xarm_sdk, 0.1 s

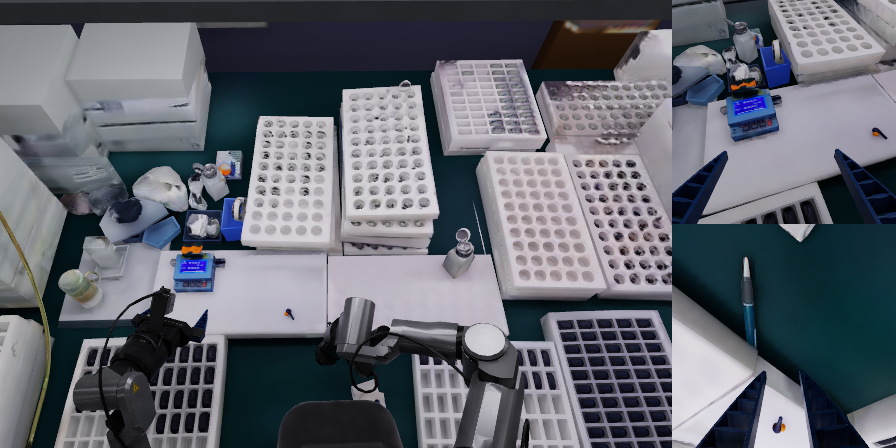R 377 -20 77, 14 20 -97, -76 65 2, 32. L 437 317 218, 80 -21 -57, -26 -97 0, 101. Camera 46 -15 1302, 49 -3 -87, -3 -100 2
right.set_servo_cartesian([377.3, -20.1, 77.5, 178.7, 14.1, -131.1])
right.set_gripper_position(270)
left.set_servo_cartesian([437.0, 317.5, 218.2, 180.0, -55.5, -15.1])
left.set_gripper_position(850)

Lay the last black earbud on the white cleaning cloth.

right.set_servo_cartesian([402.9, 5.4, 82.4, 179.1, 14.9, -131.0])
right.set_gripper_position(272)
